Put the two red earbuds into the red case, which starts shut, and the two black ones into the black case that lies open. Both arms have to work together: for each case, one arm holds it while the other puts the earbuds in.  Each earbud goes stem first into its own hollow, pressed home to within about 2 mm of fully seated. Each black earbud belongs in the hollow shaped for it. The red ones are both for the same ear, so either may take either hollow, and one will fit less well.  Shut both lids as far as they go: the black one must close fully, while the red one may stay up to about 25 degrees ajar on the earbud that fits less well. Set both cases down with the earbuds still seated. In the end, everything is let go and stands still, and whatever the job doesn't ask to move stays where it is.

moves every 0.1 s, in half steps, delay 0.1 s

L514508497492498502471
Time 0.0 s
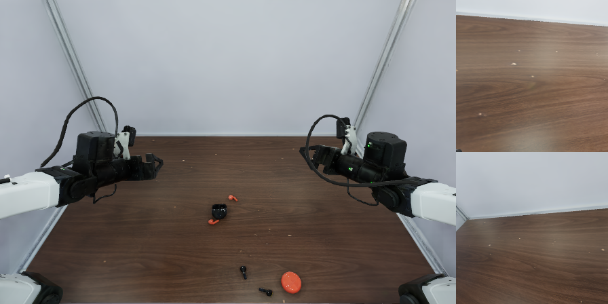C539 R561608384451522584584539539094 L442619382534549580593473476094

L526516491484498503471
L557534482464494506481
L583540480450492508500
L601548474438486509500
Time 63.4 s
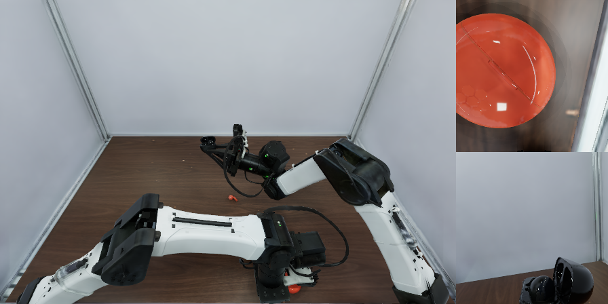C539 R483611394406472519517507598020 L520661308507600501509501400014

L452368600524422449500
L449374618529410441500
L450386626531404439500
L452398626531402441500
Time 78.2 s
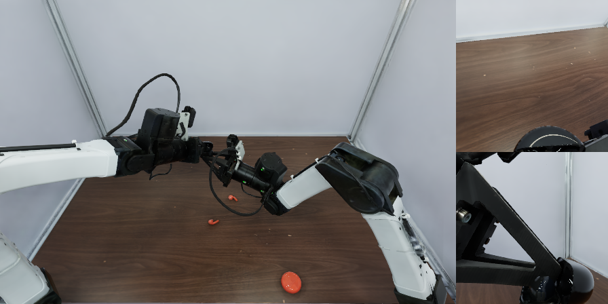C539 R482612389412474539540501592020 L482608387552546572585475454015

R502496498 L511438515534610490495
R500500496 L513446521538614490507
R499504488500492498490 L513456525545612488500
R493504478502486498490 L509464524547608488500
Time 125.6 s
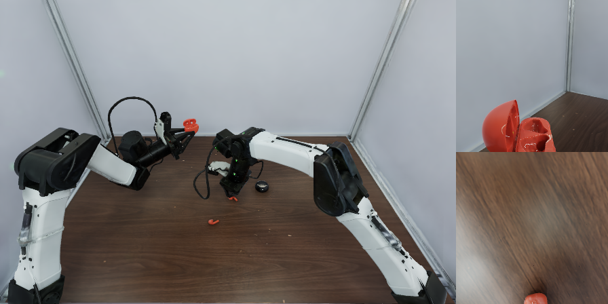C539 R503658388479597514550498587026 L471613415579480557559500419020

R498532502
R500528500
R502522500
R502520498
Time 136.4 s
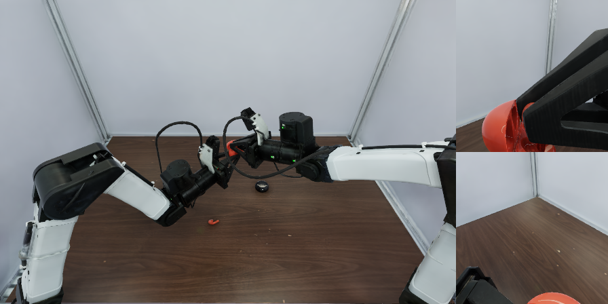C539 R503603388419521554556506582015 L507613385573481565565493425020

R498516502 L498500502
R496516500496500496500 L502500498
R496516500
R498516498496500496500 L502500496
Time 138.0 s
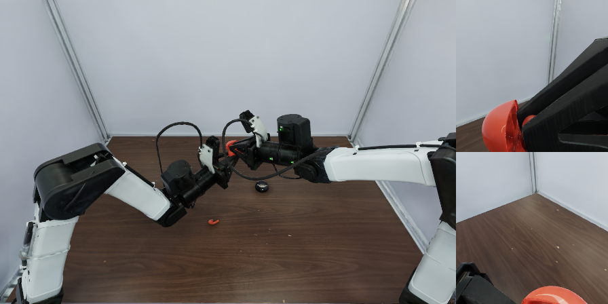C539 R503606389419522555557506582015 L507614385572481567567493426020

L502496498
L502496498
R500496500500500500494 L502494496
R500496500500500500495 L502494498
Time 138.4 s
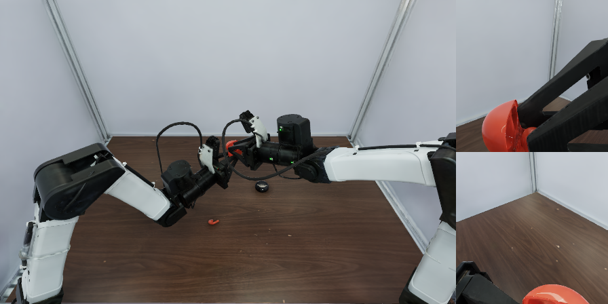C539 R503606389419523554557506582027 L507614385571482568568493427020

R500496500500500500494 L502494498
R500496500 L500494498
R500496500 L500494498
R502496500 L500494498
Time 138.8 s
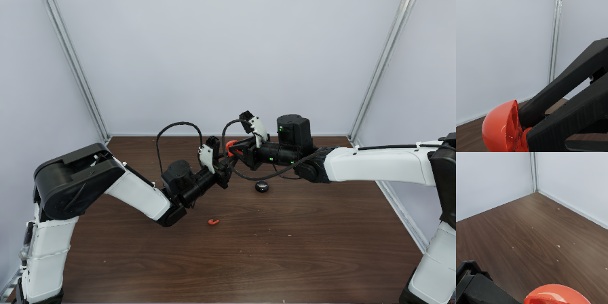C539 R503606388419523554557506582021 L507614385571482568568493427020

R500496500 L500494498
R500496500 L500494498
R506490498 L500494498
R510484496 L500494498
R515486487500498492500 L500494498
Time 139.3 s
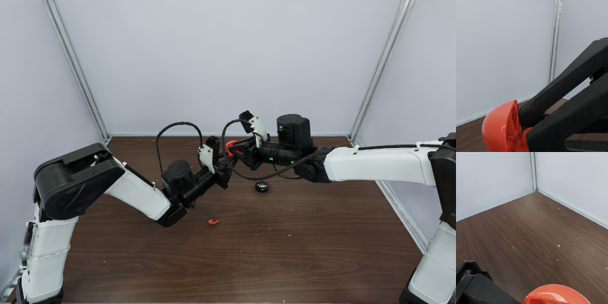C539 R503606388419523554557506582021 L507614385571482568568493427020

R515486477501494486500 L500494498
R500518464502484464506 L488496507
R484548453502476444506 L477498519
R464586444501466422505 L448498542500494500490
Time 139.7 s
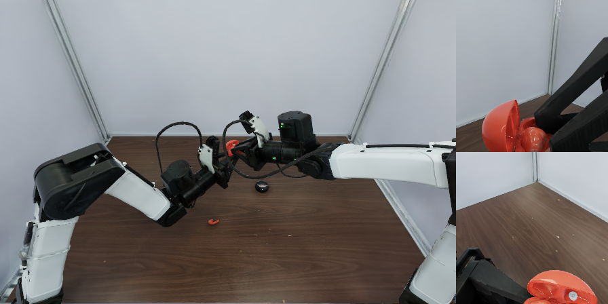C539 R504606386420531552555501584024 L507614385572481567567493426020

R455626434498462406500 L421502563500490500490
R453662432495460394500 L398506580498484502490
R463682432495460388500 L392510579496482502490
R475668439499462390500 L395518575492478506490
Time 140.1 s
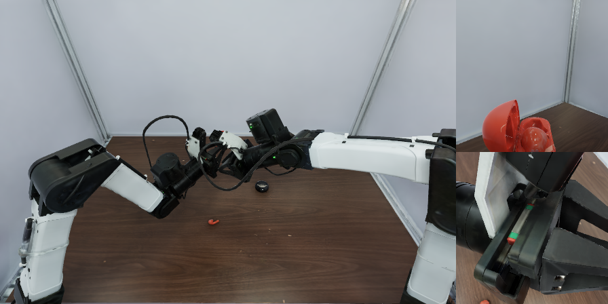C539 R494618376430562537534484593027 L495611396566477572572493431020

R480646445503462392500 L397518574492476506490
R484632447503462396500 L401518570492472506490
R488628449502464398500 L401520572490468506490
R506608458502472414500 L419520559490470504490
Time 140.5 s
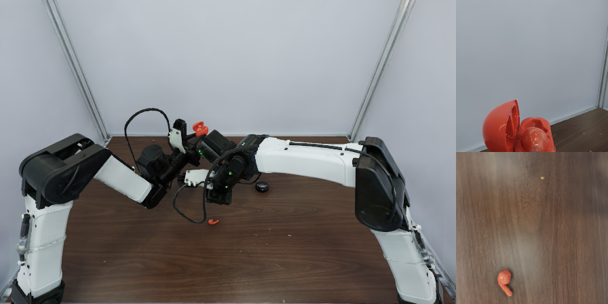C539 R484639367461589525504474597027 L479611409556476580581493442020

R521586469501478428500 L438520547490474504490
R539550482500488452500 L463520532490482504490
R534518498501494472500 L479520521490488506490
R530504503501500484500 L487524515490492506490
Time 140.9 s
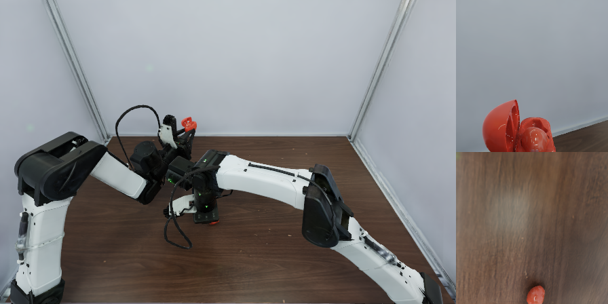C539 R482652361488597522483476596027 L471610414547476585586492450020

R516500507502500492500 L489526514490494506490
R508498510 L489524514490494506490
R504504510 L489526514490494506490
R502506510 L491524512490494506490
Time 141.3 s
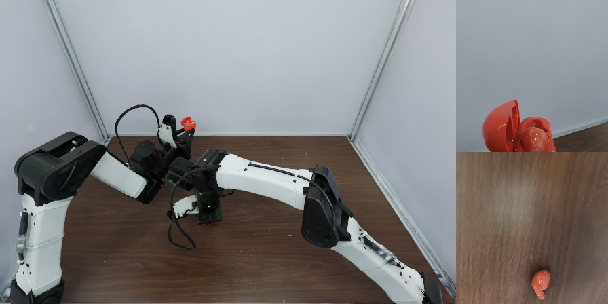C539 R485651361492597522482477596027 L471611415547476585587492450020

R502506508 L496522510492496506490
R502506506 L500516506494498506490
R502506504 L500510502
R500506504
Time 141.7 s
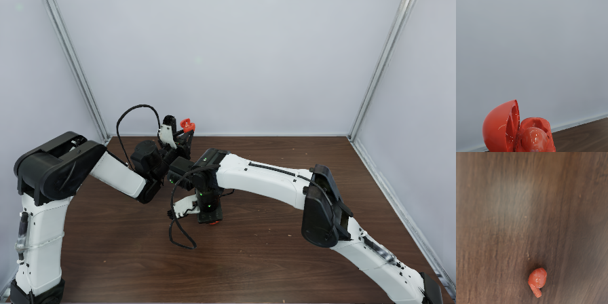C539 R485651362492597523482476595027 L470613416545481587588492453020

R500506502
R498506500
R498504500
hold
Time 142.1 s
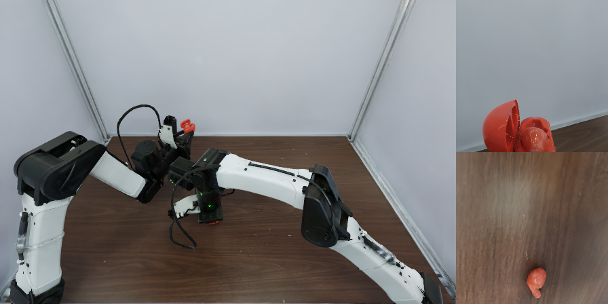C539 R485651362493597522482477596027 L470614416545482587588493453020

hold
hold
hold
hold
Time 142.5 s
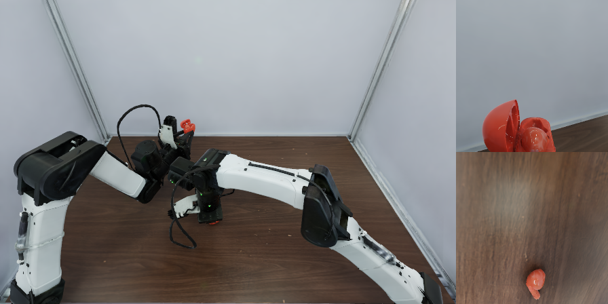C539 R485651362492597523482476595027 L470614416545482587588493453020

hold
R500514500
R500526504
R500526504
R498524506
R496520508500502502500
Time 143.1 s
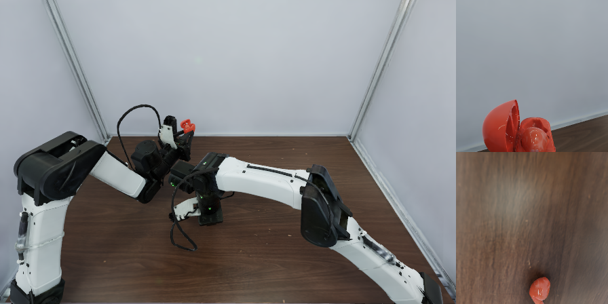C539 R485655362493597522482477596027 L470614416545482587588493453020

R498522508
R498524506
R500524506
R498522504
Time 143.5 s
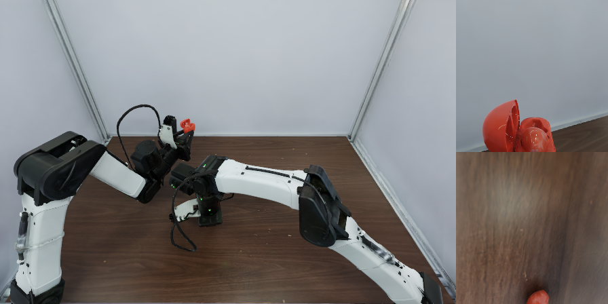C539 R485658363493597523482476596027 L470614416545481587588493453020

R498520504
R498516504
R500512502
R500506500
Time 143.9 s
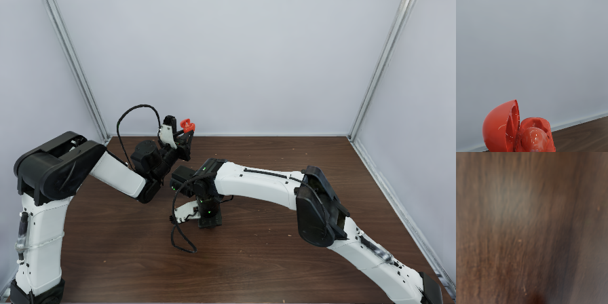C539 R485660364493597523482476596027 L470613416545481587588493453020

R502504500
hold
hold
hold
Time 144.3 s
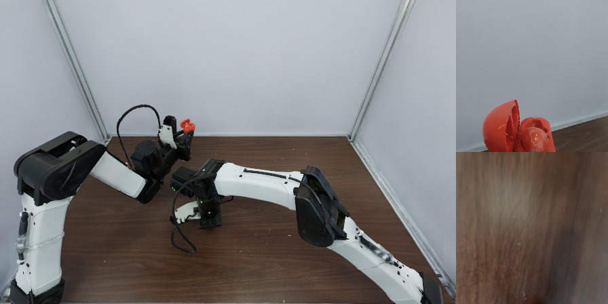C539 R485661364493597523483476596027 L470614416545481587588493453020

hold
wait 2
R498498498500500500495
R498498498500500500495
R498498498500500500494
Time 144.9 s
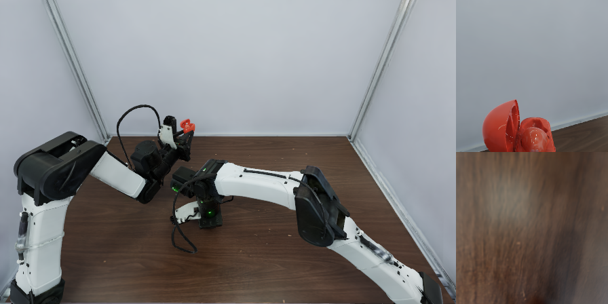C539 R485661364493597523483476596024 L470614416545481587588493453020

R500498498500500500494
R498498498500500500494
R498498498500500500494
R498498498500500500494
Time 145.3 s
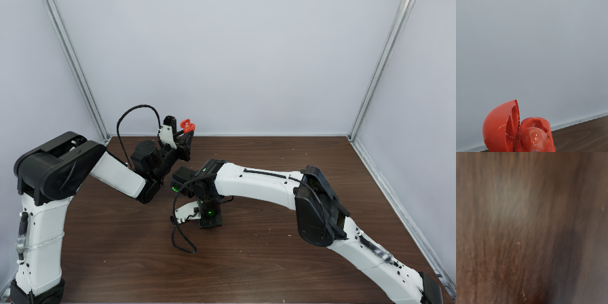C539 R485661364493597523483476596016 L470614416545481587588493453020

R498498500500500500494
R500498498500500500495
R498498500500500500495
R498498500500500502495
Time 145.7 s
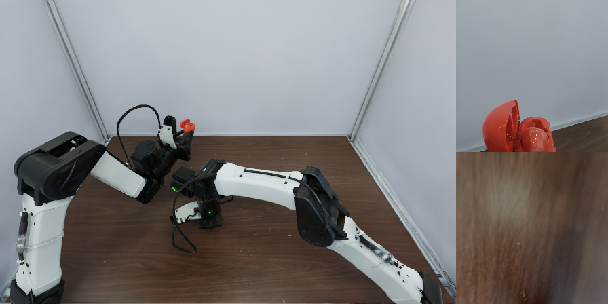C539 R485661364493597523483476596014 L470614416545481587588493453020

R500482500500502504507 L510500490500504500490
R502468500500502506500 L523500481500510500490
R518436503501512522500 L548502456502522502490
R530404507502520540500 L573500433504534504490
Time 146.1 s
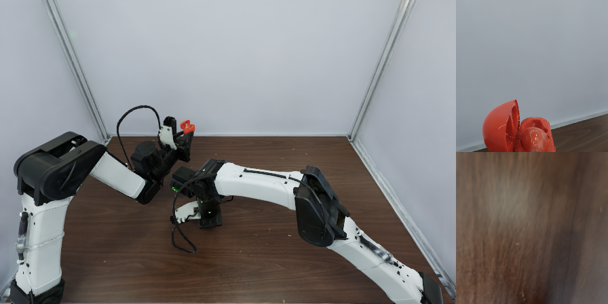C539 R485661364493597523483476596014 L470615416545482587588493453020

R548372512501534568500 L598498410506546504490
R541342530506544596500 L615494395508554506490
R524330543513552617500 L617494391510556506490
R512332547515554625500 L613496393510556506490
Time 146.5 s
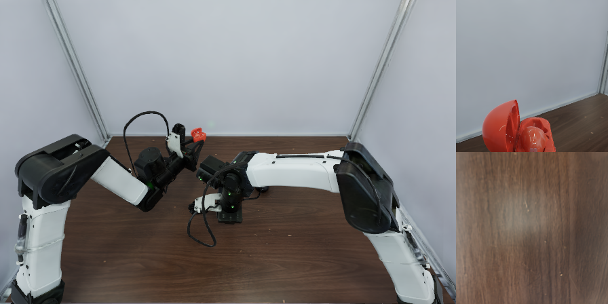C539 R499651363478595522502478598014 L481617405560483578578495438020

R506340542515552625500 L611498393512554507490
R510346538513550625500 L609500391510554508490
R518342537511550625500 L607504393510554508490
R524330539512550627500 L603508396510552510490
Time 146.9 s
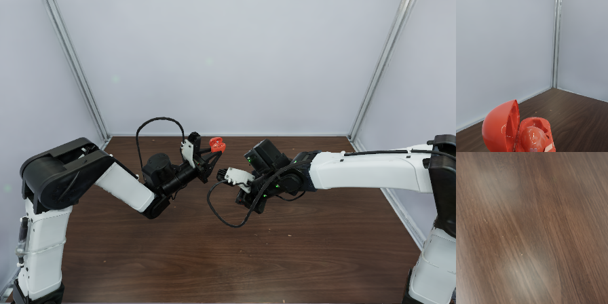C539 R508636366444574537539484591014 L496616390578483561561498421020

R528320537514550627500 L584508416508544508490
R534314536514550627500 L569508437506536508490
R534320538515546619500 L548510462504524506490
R536328542515544613500 L533512479502514506490
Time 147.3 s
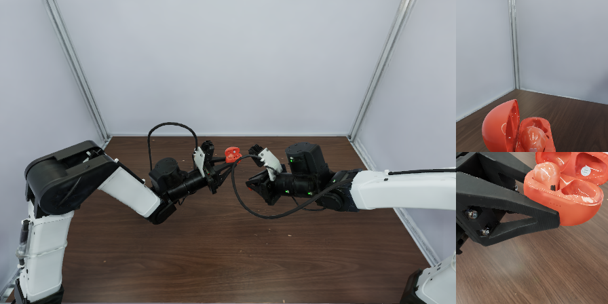C539 R515621369427540556563508577014 L505616378588482544545502411020

R516354553514536591500 L525518489500510506490
R499382560513528571500 L522518491500508506490
R488418554512518549500 L522518493500508506490
R480450549511512532500 L522518493500508506490
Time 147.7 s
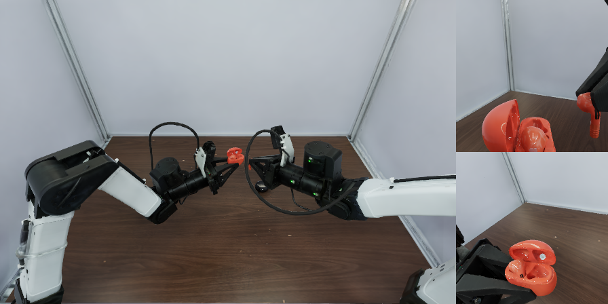C539 R516607375428513568568530567014 L506615377589482542543503410020

R489460532511508523500 L520518493498506506490
R497460520511506519500 L514522495498504506490
R503456512513506519500 L508520496
R504454510511506517500 L506510498
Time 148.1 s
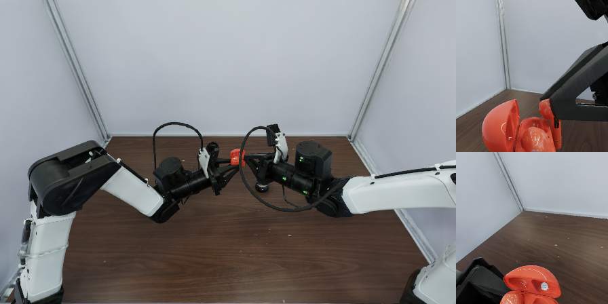C539 R513608379429510570568533565014 L509617376590484540541504409020

R506456510511506517500
R506454508511506515500
R506456508511506515500
R506456508511504515500 L500500496
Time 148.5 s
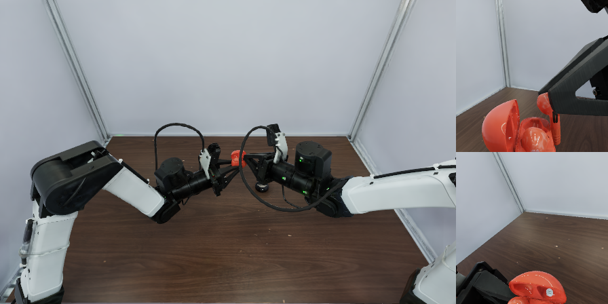C539 R513608379429509570568534565014 L509617377590485540541504409020

R506456508511504515500
R506458508511504513500 L500500496
R506466506510504510500 L500500494
R504476506508504506500 L500500496
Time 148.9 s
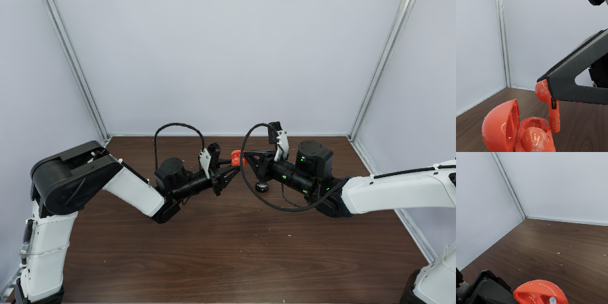C539 R513605380430504571567535565014 L509617376591485539540504409020

R502490500 L496500502
R498502498 L492500510
R496508496 L492500510
R496510496496496496500 L492500510
